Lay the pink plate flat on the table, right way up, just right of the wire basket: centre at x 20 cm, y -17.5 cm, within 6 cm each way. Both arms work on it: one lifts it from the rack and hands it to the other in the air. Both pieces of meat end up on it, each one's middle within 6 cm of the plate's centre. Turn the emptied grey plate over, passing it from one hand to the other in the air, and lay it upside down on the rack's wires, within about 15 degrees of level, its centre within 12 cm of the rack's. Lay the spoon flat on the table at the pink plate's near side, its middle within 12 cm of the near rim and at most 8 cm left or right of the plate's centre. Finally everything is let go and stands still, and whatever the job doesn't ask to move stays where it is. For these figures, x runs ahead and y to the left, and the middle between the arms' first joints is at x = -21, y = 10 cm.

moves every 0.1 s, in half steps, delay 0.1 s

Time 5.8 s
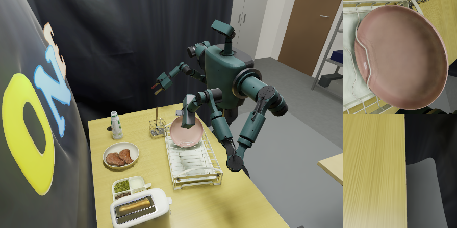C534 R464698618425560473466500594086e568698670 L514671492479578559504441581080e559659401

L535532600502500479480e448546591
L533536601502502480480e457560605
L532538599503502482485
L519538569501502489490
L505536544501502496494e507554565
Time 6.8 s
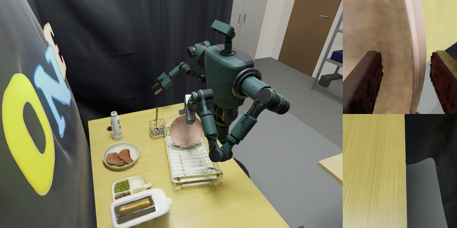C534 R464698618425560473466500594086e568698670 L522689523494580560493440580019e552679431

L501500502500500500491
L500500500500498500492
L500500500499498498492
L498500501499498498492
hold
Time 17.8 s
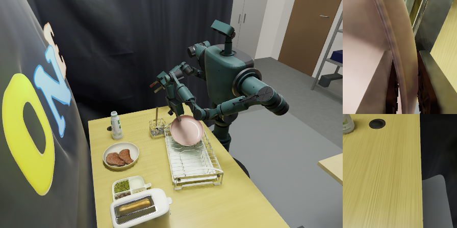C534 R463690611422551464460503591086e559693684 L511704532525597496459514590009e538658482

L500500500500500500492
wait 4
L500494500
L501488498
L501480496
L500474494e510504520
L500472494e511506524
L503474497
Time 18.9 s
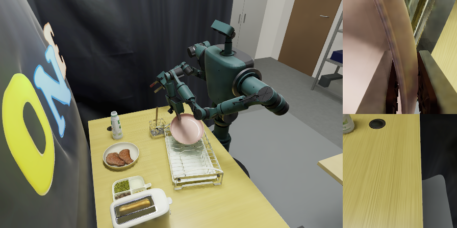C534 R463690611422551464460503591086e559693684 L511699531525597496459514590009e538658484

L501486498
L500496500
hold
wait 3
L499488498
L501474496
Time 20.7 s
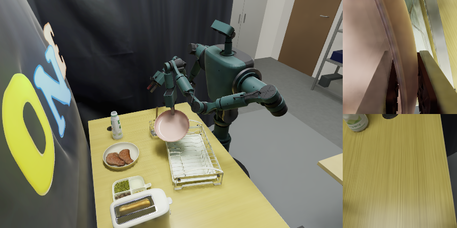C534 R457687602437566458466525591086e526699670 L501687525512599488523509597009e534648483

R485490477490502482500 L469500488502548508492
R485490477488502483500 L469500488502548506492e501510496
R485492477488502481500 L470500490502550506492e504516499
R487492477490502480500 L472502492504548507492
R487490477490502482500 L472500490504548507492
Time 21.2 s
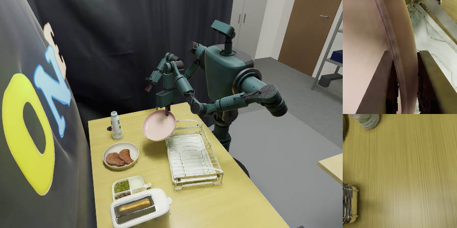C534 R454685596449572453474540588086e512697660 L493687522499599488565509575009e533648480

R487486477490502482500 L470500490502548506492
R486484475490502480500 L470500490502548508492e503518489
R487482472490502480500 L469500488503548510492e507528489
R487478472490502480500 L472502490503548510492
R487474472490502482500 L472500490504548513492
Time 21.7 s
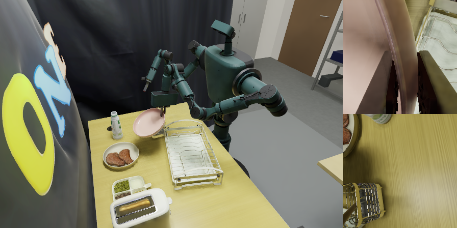C534 R450682590462576447485552584086e500693651 L485687519487599494592514536009e533652473

R489470472490502482500 L472500490503546516492
R491470469490502482500 L471500488503544518492e508532472
R491468469490502482500 L474498489504544520492e513540473
R491466471490502482500 L474500491504544520492
R492464473491502484500 L474500489504546520492
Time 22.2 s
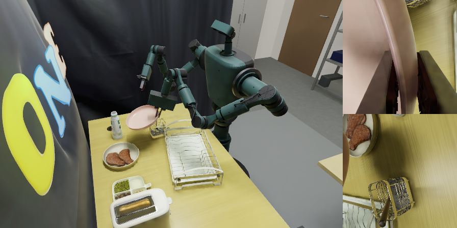C534 R447674582475576441497561579086e490686641 L477686517471595507595529493009e534658463

R492464473492502486500 L474498489504544522492
R493464471492502486500 L474498489504544522493e519538467
R493466471491502484500 L474500489504544520493e523540472
R494466473491500484500 L474500491506542519493
R494464473493500485500 L474498489506544521493
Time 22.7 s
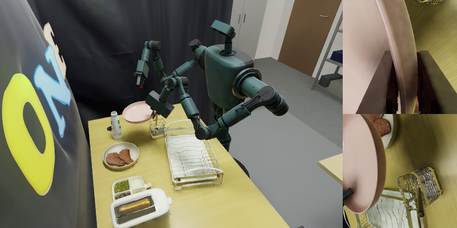C534 R445665574485574435509567574086e483679633 L469685514460588526576548456009e538665452

R497478484495500491500 L485500492503524511493
R499494496 L497502497e505508503
Le503506510
hold
hold
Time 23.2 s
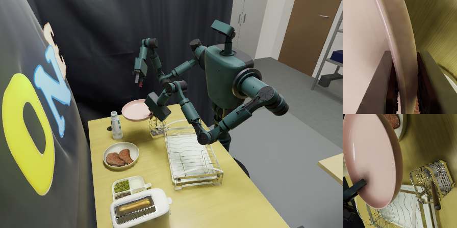C534 R445661571489573432512568572086e480676630 L467685513458584534565554446009e539668447

hold
R508510485508500498490
R515522473513500496490
R524534455519500492477
R531542443524500491479
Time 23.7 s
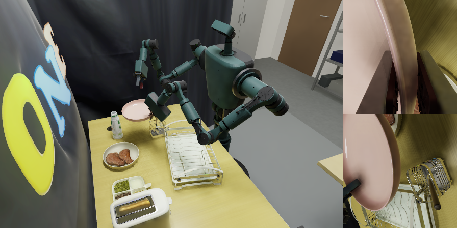C534 R447664567491578438514563576071e480675627 L467685513458584534565554446009e539668447

R531548438522498491477
R527554437520498492483
R516550456513500496487
R505542469504500499491
R499538477500500500493
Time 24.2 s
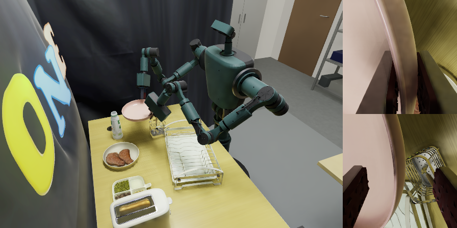C534 R453677553497588452517548586038e483675617 L467685513458584534565554446009e539668447

R501536481
R501520489502500499466
R499504498502500499467
R498500501500500500483
R500500500499502498492
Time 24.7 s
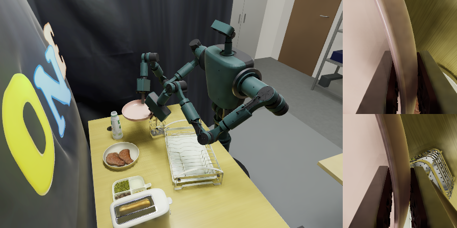C534 R453683550497588452516548586009e486678617 L467685513458584534564554446009e539668447

R500500500499502498492
R500500500500502500492
hold
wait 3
L500500500500500500528
L499500498500500500528
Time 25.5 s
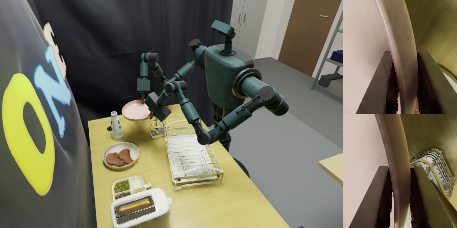C534 R453683550497588452517547586009e486678617 L467685513458584534565554446014e539668447

L499500498498502501517
hold
hold
hold
L512478492500500500506
L522458483500500500506
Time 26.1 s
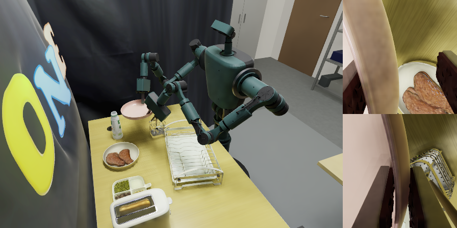C534 R453683550497588453518547586007e486678617 L467684513458584534565554446037e539667447

R501500516 L524442470507484496511
R502500535 L525432459514468492509
R503500558498504501494 L507456462519450488500
R506500575499506502494 L490482467524436482500e502510529
R505502580501506502494 L489492470525434480500
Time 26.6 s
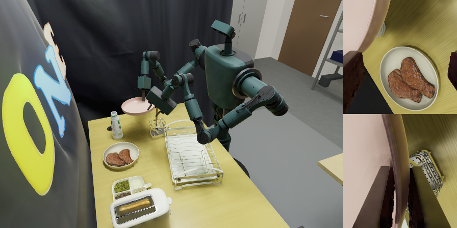C534 R454683559495587452519548585007e487681622 L471671504454583531581553476050e538666447

R505502580501506502494 L489492472528434481500
R505500580499506502494e512520534 L489492472528434481500
R505500580499506502494e512518534 L489490470526432482500
R507502577501506502494 L489490472526434482500e494492523
R505502578501506502494 L487492472526434482500e493488519
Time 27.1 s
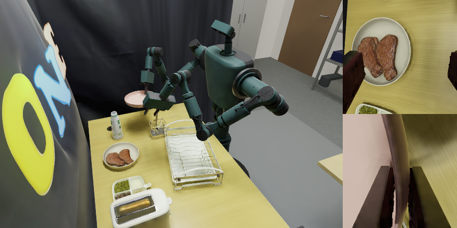C534 R455683581491587452523549584007e490686633 L469669496452585523583534545050e539667457

R505506580498504501494 L487492471526434482500
R507510579498504501494 L487492472526434482500
R509528572501506502494 L484500474527434486505
R511546565501506502494 L480508475528434487505
R514566548498506501494 L474520475528432489505
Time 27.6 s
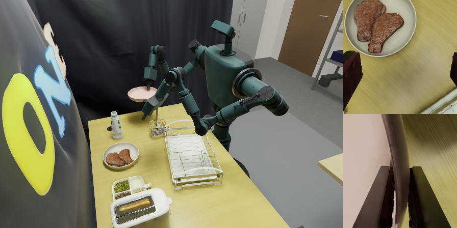C534 R458687601487587452526550583007e496692646 L465668488454587515539505592054e538665464

R514578531 L470530476527432494500e508510512
R515586514502504499494 L467538474527432494507e511514509
R513586500 L463542476528432496506
R516590497 L464542477526430496507
R515590495500502500494 L464542477526430496506
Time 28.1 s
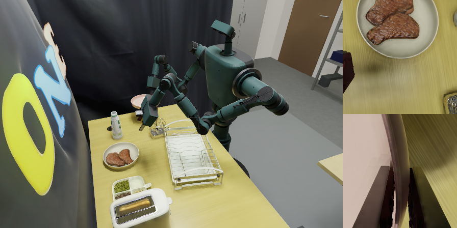C534 R461709607484586452528551581007e518702655 L455677481451587508473477593065e540667470

R515590495 L464542477528432496508
R515588495500502500494 L466542477528432496506e499492511
R511572497 L463542476526432496508e495488504
R508556498 L463540476526432496506
R502540499 L464540477526432496508
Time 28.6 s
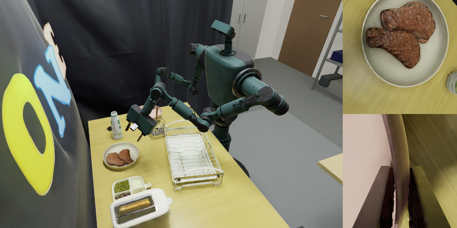C534 R464730606483586452529551581007e537706657 L445689475453588499421459546079e541666474

R502528499 L464538477526432496506
R502514499 L479520487514462498500
R502504499 L493500498
hold
hold
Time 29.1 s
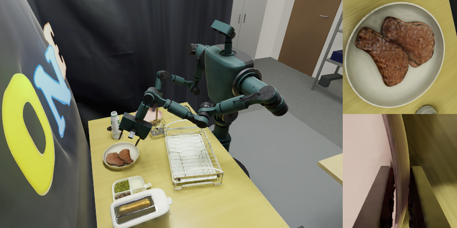C534 R464736605483586452529551581007e540706657 L440695471456590494410457508086e539661476

hold
hold
R500500500500500500520
R500500500500500500520
R500500500500500500510
hold
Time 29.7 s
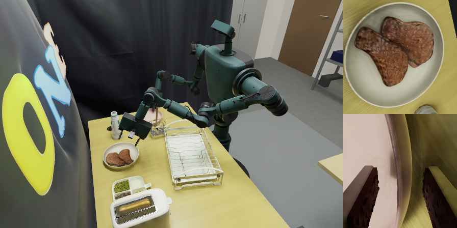C534 R464735605483586452529551581026e540706657 L440695471456590494410457508086e538661476

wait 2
R504478513
R508456525
R512436526500500500521
R518422524500500500521
R516428518500500500527
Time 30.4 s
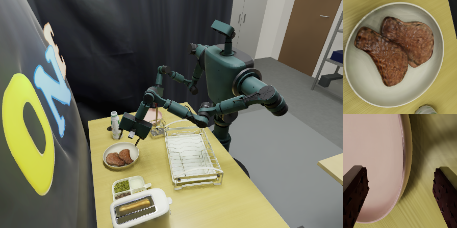C534 R466725610484586452529551581043e537705659 L440695471456590494410457508086e538661476

R512440513500500500519
R506468506501500502506
R501494502
hold
hold
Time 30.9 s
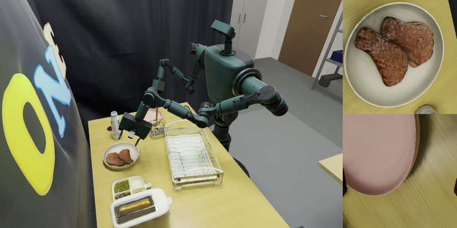C534 R468715612483586452529551581066e531704660 L440695471456590494410457508086e538661476

hold
R496500501e499500502
R487500504503504503500e498498507
R475500508509508510500e498496513
R466500510513512515500e496492520
R456498513517514520500e495490526
R450492513518514526500e490486530
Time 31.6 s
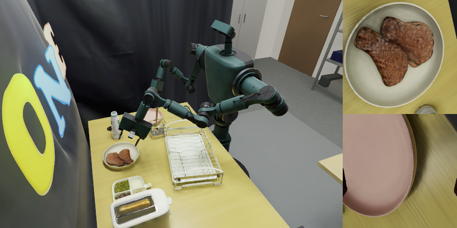C534 R462715614472587460531548582066e531703664 L440695471456590494410457508086e538661476

R446484508518512530500e490484535
R444476502519510534500e488480537
R448468493516506539500e488478537
R454460480513502544500e491478540
R465456467511496545500e491476538
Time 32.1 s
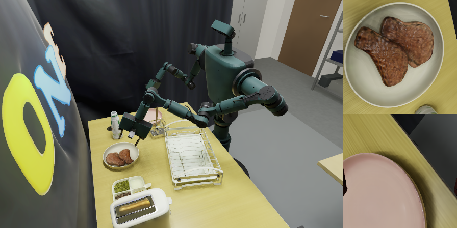C534 R447708614441578477524544587066e528698673 L440695471456590494410457508086e538661476

R481454451509488543500e491474538
R500452437505482543500e491474538
R520456427502476541500e495472537
R540462419501470537500e496472535
R560472415499466532500e495474533
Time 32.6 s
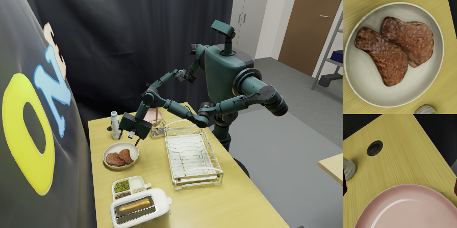C534 R446696598419549469492544590066e526691683 L440695471456590494410457508086e538661476

R576480414495464526500e497474530
R587488421496464520500e495476526
R594494430496464516500e497478524
R593498442495468512500e498480521
R587502455496472507500e499484519
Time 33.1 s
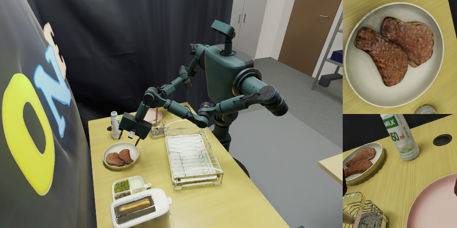C534 R468691576425530441455542579066e525685691 L440695471456590494410457508086e538661476

R573504465497476505500e500486515
R556504477499482502500e501490510
R532504488500490500500e500494508
R511500497e499496502
hold
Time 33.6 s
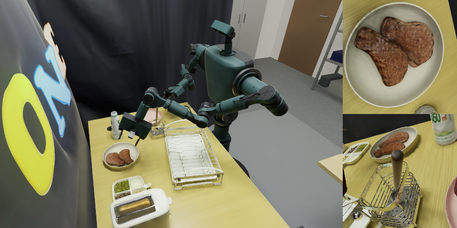C534 R483692569435527429441542569066e525682693 L440695471456590494410457508086e538661476

hold
hold
hold
R494512487494502506492
R489524476489506512492
R482538460485508519484
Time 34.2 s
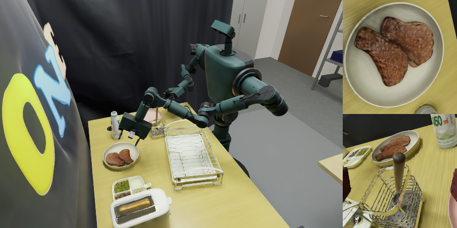C534 R482693568433522429441543569060e526684692 L440695471456590494410457508086e538661476

R476548447478510525486
R473532452486506517489
R470514457494502508493
R468504464
R470500469
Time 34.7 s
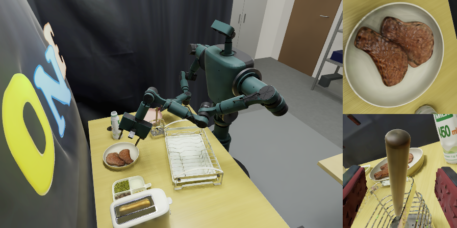C534 R475702556428505431439543567041e526693679 L440695471456590494410457508086e538661476

R483500484500500500460
R497500497500500500460
R500500500500500500475
R500500500500500500489
R500500500500500500489
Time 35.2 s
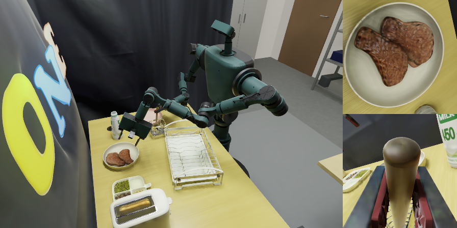C534 R472701553428504431439543567012e523694676 L440695471456590494410457508086e538661476

R500500500500500500489
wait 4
R500484508
R502470514
R501444518
R501420523
R501406518
R501400510
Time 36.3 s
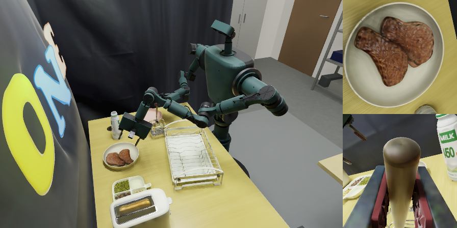C534 R473687557428505431439543567012e524693679 L440695471456590494410457508086e538661476

R500416521495506485490
R500434534493514471490
R500482542491518457490
R502522548488522447490
R501536550490524447490
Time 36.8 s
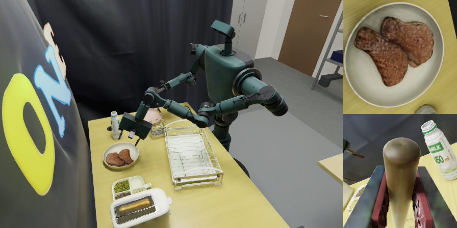C534 R472673566423520439460559570012e524696672 L440695471456590494410457508086e538661476

R501536550490524447490
R501534550490524447490
R502532548490522447490
R502532548488522447490
R502534548489524449490
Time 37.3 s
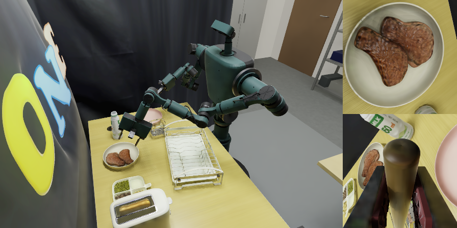C534 R473683580430554453511573568012e528703658 L440695471456590494410457508086e538661476

R502534548491524448490
R502532548490524447490
R506538546490524447490
R508544546488522447490
R515558543488522447490
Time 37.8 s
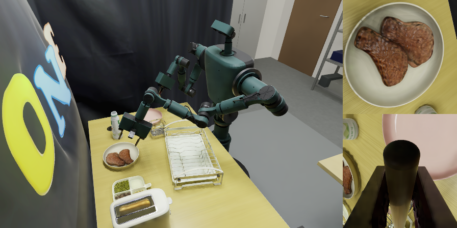C534 R474693593455580460560560553012e525705642 L440695471456590494410457508086e538661476

R523570543491524448490
R531586541491524448490
R537596539490524447490
R541602540491524448490
R543602537491522450490
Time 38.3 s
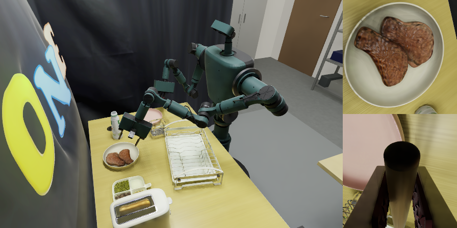C534 R481715605489590459592525530012e534707641 L440695471456590494410457508086e538661476

R536592529492518461490
R527582521495514468490
R514556512497506484490
R503536503
R500518500
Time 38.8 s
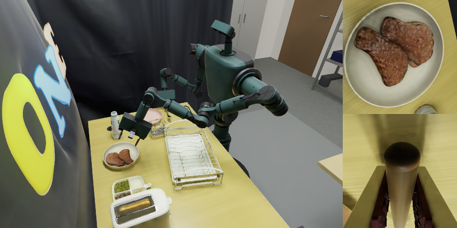C534 R488736610509588454598500518012e546708644 L440695471456590494410457508086e538661476

R502504499
hold
hold
R500500500500500500519 L509518508502502499491
R500500500500500500519 L515538516503502497491
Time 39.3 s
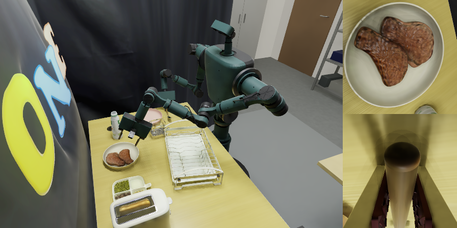C534 R489737610509588454598500518015e547708644 L440695471456590495410456508083e539661476

R498486499504496505515 L523568528505502494478
R495472497505490511500 L530586537506504494480
R494454495507482517509 L536592541508504493474
R492442494509476522508 L535592540506504494479
R490438495510476526511 L526586532505504494484
